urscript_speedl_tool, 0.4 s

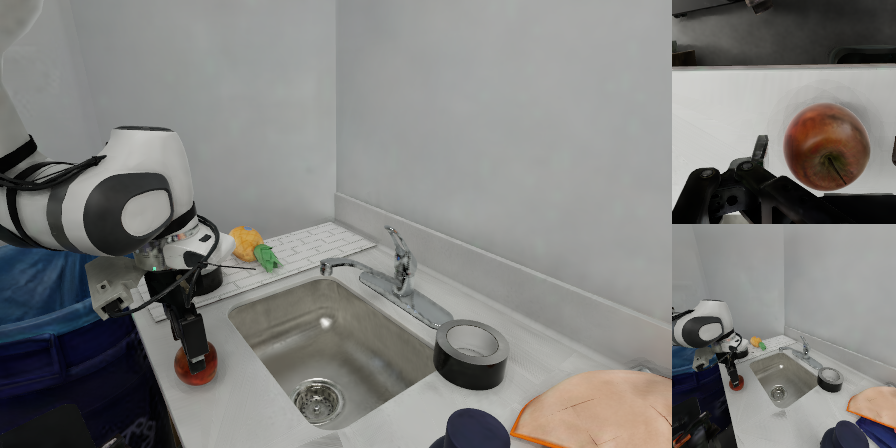R -230 408 482, 1 100 1, -58 0 82, 88. Camera 455, 0 37 93, 100 1 0

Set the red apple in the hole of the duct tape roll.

speedl(in_tool([0.001, 0.001, 0.008, 0.00, 0.00, 0.00]), a=5)
rq_move(0)
